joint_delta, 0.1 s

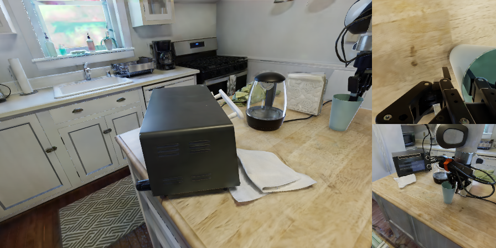R joints -20 26 -29 -105 18 121 -43, 439 -429 114, -1 11 -99, 25 96 10, 23. Camera 311 465 389, 72 -52 -45, -62 -78 -8

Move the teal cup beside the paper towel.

R497491507481519524488477
